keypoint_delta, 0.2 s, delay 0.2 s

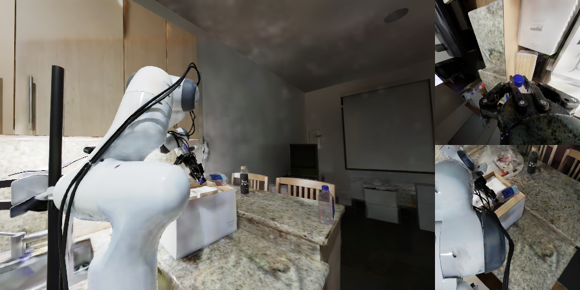R -93 180 895, 53 83 -20, -51 49 70, 30. Camera 502, 0 -3 100, 100 4 0

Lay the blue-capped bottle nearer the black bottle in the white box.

R499521499486514520517484478
